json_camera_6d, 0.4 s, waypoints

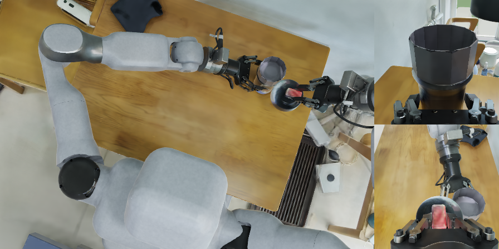R 290 -84 1183, -59 -7 81, 31 -94 15, 22. L 256 -148 1378, 87 19 45, -13 98 -15, 69. Camera 2171, 0 -15 -99
{"right": {"position": [0.290, -0.084, 1.183], "rotation": [-0.747, -0.340, -0.571, 0.314, -0.938, 0.148], "gripper": 0.022}, "left": {"position": [0.256, -0.148, 1.378], "rotation": [0.470, -0.074, -0.879, -0.131, 0.980, -0.153], "gripper": 0.069}}

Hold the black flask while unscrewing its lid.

{"right": {"position": [0.296, -0.043, 1.260], "rotation": [-0.693, -0.463, -0.553, 0.477, -0.869, 0.131], "gripper": 0.000}, "left": {"position": [0.256, -0.148, 1.378], "rotation": [0.470, -0.079, -0.879, -0.120, 0.981, -0.153], "gripper": 0.028}}
